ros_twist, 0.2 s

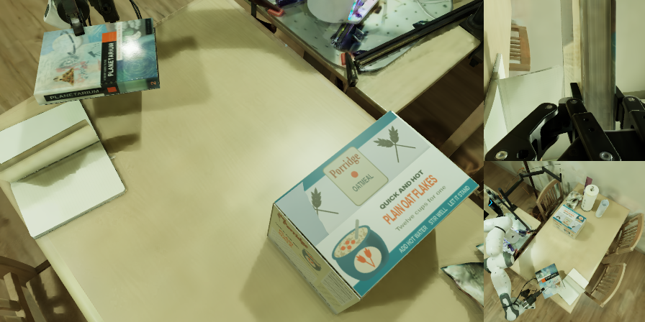R 616 -228 127, 31 93 18, -8 -17 98, 30. Camera 791 509 833, -30 -34 -89, -75 66 0

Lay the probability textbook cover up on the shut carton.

twist: {linear: {x: -0.019, y: 0.182, z: 0.097}, angular: {x: -0.07, y: 0.02, z: 0.24}}
gripper: {position: 0.000}
